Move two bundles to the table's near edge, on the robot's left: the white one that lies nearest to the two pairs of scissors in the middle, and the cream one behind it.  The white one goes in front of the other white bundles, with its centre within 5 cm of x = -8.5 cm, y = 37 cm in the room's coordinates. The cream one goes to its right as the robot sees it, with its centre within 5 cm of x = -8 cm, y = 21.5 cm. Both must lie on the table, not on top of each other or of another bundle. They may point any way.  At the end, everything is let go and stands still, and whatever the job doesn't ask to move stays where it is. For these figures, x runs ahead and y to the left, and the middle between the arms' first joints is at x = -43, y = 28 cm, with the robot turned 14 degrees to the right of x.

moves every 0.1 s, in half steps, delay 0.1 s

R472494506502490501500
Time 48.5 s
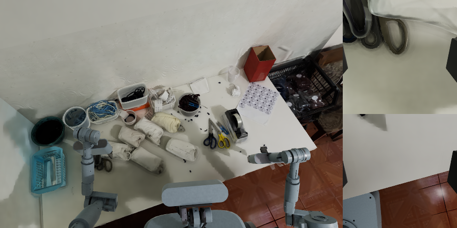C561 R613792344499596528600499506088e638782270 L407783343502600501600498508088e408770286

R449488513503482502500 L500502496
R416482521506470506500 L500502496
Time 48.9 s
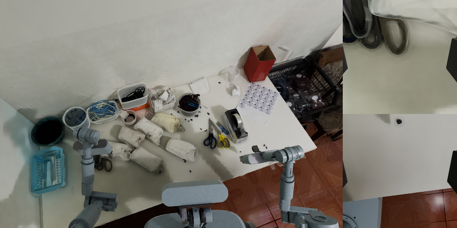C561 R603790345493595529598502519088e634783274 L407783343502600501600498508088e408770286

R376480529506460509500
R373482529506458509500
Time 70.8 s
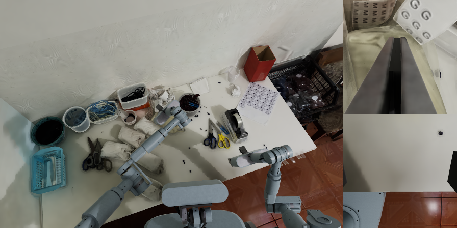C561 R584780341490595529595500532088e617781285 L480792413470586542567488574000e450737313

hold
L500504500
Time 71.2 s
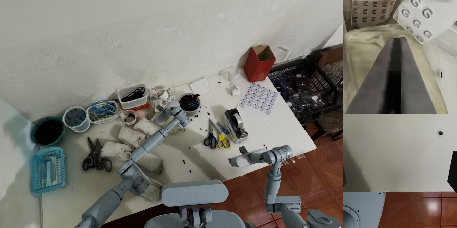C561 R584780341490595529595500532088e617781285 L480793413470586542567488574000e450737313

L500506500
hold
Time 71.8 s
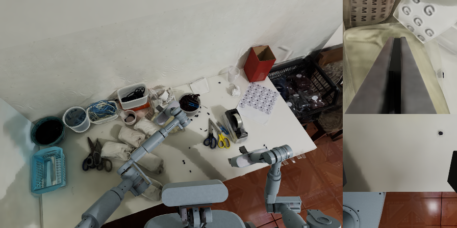C561 R584780341490595529595500532088e617781285 L480794413470586541567488574000e450737313

L500504500
L500504500
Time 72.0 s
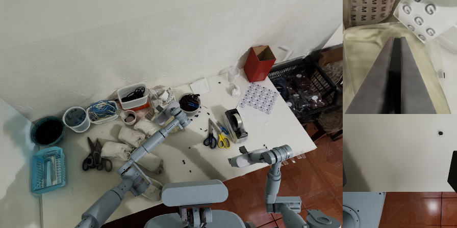C561 R584780341490595529595500532088e617781285 L480794413470586541567488574000e450737313

L500504500
L500506500
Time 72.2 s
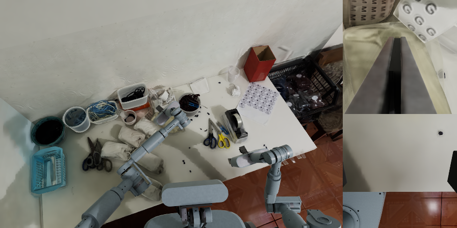C561 R584780341490595529595500532088e617781285 L480795413469586541567488574000e450737313

L500506500
L500504500
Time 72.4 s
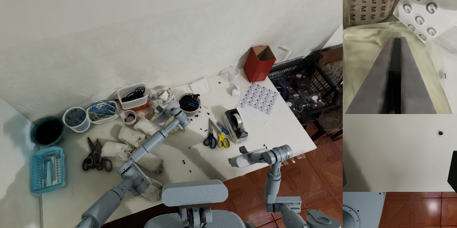C561 R584780341490595529595500532088e617781285 L480795414469586541567488574000e450737313

L501504498
L501506498
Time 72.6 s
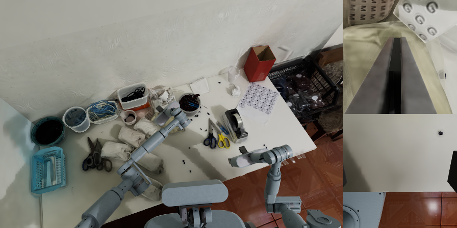C561 R584780341490595529595500532088e617781285 L480796414469586541567488574000e450737313

L500506500
L500506500
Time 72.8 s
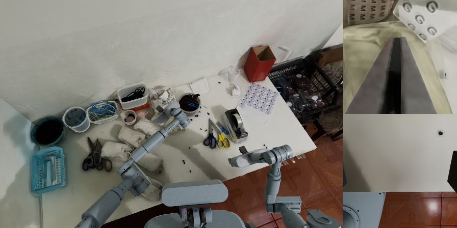C561 R584780341490595529595500532088e617781285 L480796414469586541567488574000e450737313

L500500500
L500500500
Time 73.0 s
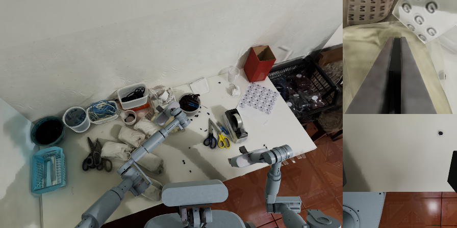C561 R584780341490595529595500532088e617781285 L480796414469586541567488574000e450737313

hold
hold
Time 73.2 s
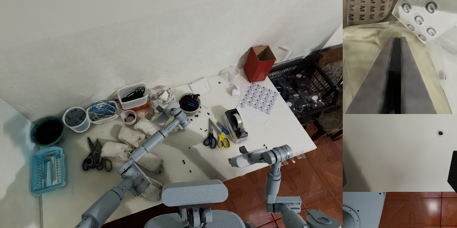C561 R584780341490595529595500532088e617781285 L480796414469586542567488574000e450737313

L511500497500502500500
L519502496500504500500
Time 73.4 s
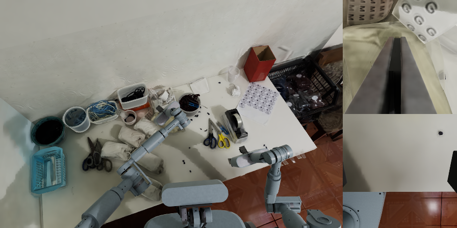C561 R584780341490595529595500532088e617781285 L480796414469586542567488573000e451737313

L521502497500504500500
L519500496500504500500
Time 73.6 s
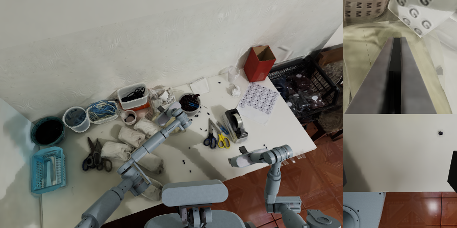C561 R584780341490595529595500532088e617781285 L482796414470586542568488573000e451736313

L518500494500504500500
L517502496
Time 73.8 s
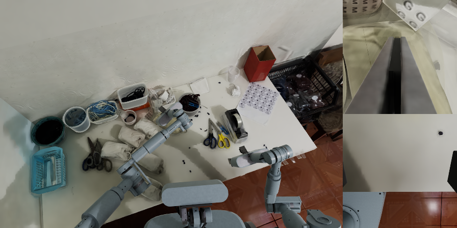C561 R584780341490595529595500532088e617781285 L484796413471585543569488571000e451736313

L515502498500504500500
L514500497
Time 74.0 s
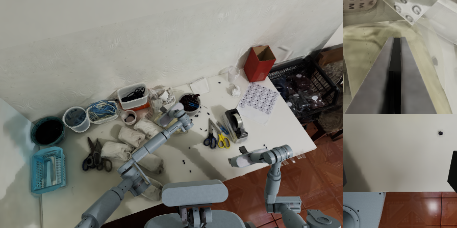C561 R584780341490595529595500532088e617781285 L486796413471585544570488570000e451736313

L512502496
L511502497499502502500
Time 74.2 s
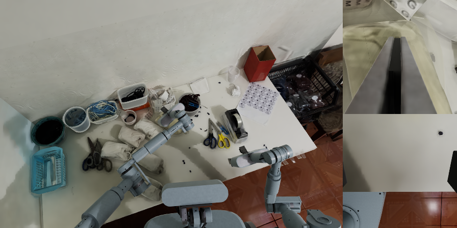C561 R584780341490595529595500532088e617781285 L487796413472585544571487570000e451736313

L511500497
L511500497497502501500
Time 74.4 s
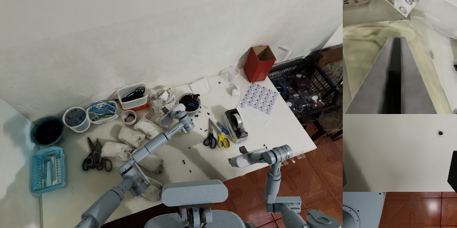C561 R584780341490595529595500532088e617781285 L488796412472585544571487569000e451736313

L510502499
L507502500
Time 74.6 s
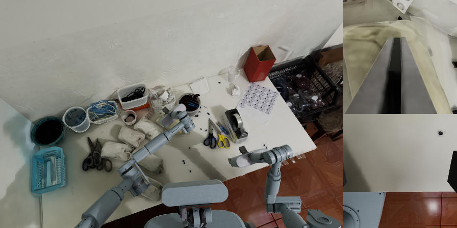C561 R584780341490595529595500532088e617781285 L489796412472585545572487569000e451736313

L507502500499500502500
L507500500
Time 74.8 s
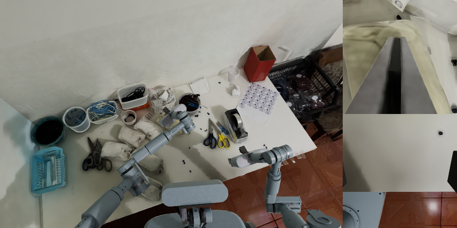C561 R584780341490595529595500532088e617781285 L490796412473585545572487568000e451736313

L507500500
L506502499497500501500
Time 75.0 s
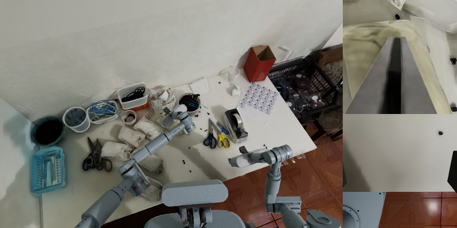C561 R584780341490595529595500532088e617781285 L490796412473585545573487568000e451736313

L506502499
L506502499
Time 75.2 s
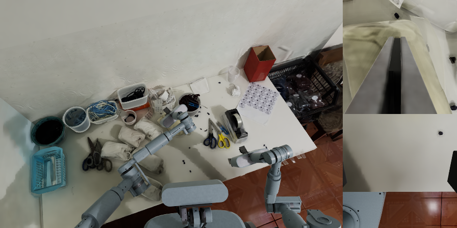C561 R584780341490595529595500532088e617781285 L491796412473585545573487567000e452736313

L507500500
L507500500497502501500
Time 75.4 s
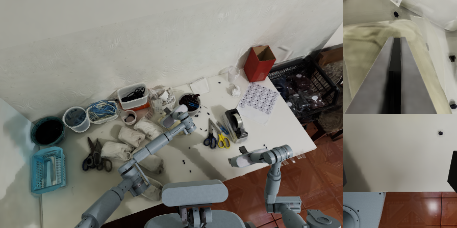C561 R584780341490595529595500532088e617781285 L491796411473585545573487567000e452735313

L507502500
L506502499
